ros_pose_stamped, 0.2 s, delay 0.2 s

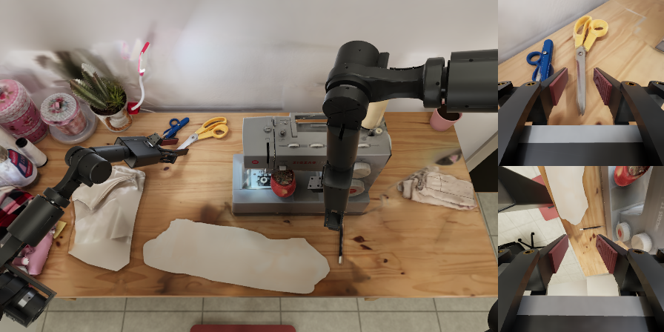R 301 -213 305, -6 -17 -98, 96 -27 -1, 48. L 637 202 20, 50 -53 -69, -72 -69 0, 45. Camera 24 -28 1050, 47 0 -88, 1 -100 0
right_pose: {position: {x: 0.3009, y: -0.2133, z: 0.3055}, orientation: {x: 0.795, y: 0.600, z: -0.073, w: 0.051}}
right_gripper: {position: 0.0483}
left_pose: {position: {x: 0.6370, y: 0.2024, z: 0.0201}, orientation: {x: 0.844, y: -0.361, z: 0.364, w: 0.156}}
left_gripper: {position: 0.0447}

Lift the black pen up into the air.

right_pose: {position: {x: 0.3011, y: -0.2135, z: 0.3053}, orientation: {x: 0.795, y: 0.600, z: -0.073, w: 0.051}}
right_gripper: {position: 0.0499}
left_pose: {position: {x: 0.6193, y: 0.1981, z: 0.0489}, orientation: {x: 0.837, y: -0.376, z: 0.363, w: 0.163}}
left_gripper: {position: 0.0448}
